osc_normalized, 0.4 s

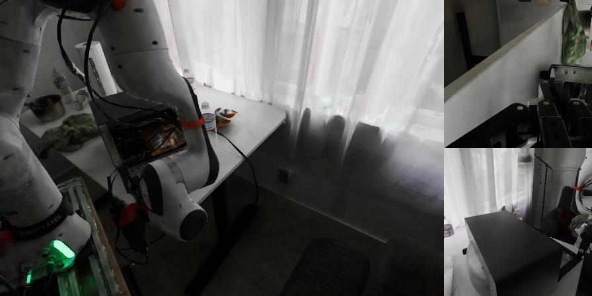R 207 40 58, -15 91 -38, -4 37 93, 8. Camera 149 -575 627, 42 66 -62, 81 -58 -7

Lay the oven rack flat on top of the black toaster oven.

[-0.034, 0.117, 0.016, -0.001, 0.004, 0.000, 1.00]
